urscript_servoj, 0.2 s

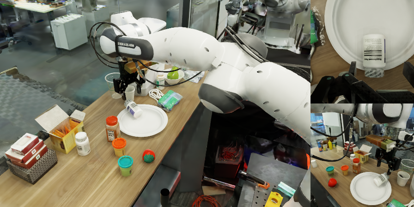R joints 13 61 -50 -55 42 93 -6, 728 -140 99, -12 5 -99, 35 94 1, 71. Camera 201 630 702, 39 -72 -57, -88 -47 0
servoj([0.2286, 1.0652, -0.8727, -0.9516, 0.7302, 1.6179, -0.1056])
rq_move(37)

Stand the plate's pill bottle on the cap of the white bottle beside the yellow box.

servoj([0.2781, 1.0770, -0.8646, -1.0774, 0.7462, 1.7317, -0.1423])
rq_move(38)
